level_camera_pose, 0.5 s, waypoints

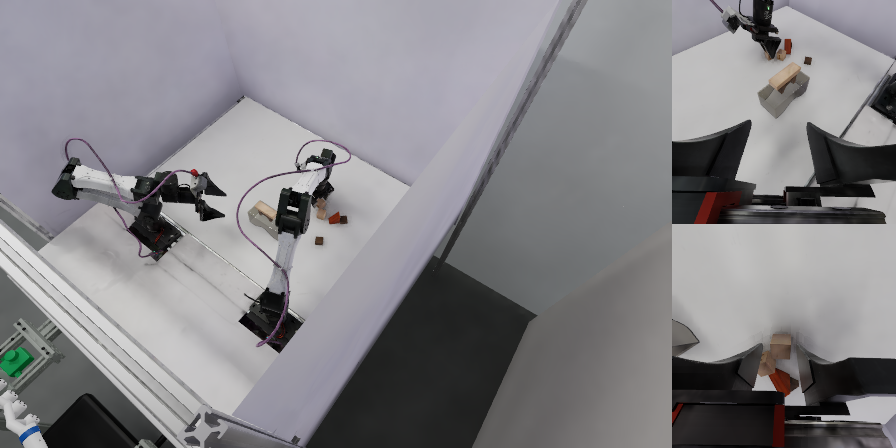R -72 1269 889, -24 95 22, 74 3 67, 54. L -412 1144 788, 96 26 10, 11 -1 -99, 90. Camera 1301, 0 85 52, 100 0 0
R482817472476595522574503567054 L397786447596526510511499401090

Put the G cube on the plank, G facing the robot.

R482820473477595523574502567054 L397786447596526510511499401091
